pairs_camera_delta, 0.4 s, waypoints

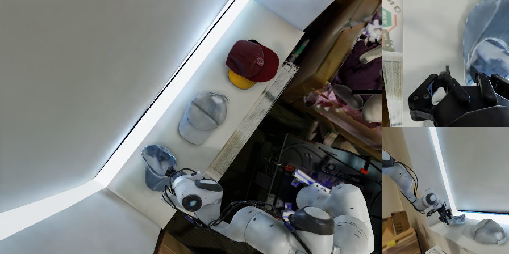R -68 212 1276, -20 -18 96, -89 -38 -25, 48. Camera 1347, 0 -8 -100

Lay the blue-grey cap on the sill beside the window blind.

position x=+12 y=+8 z=-38 grip=+4
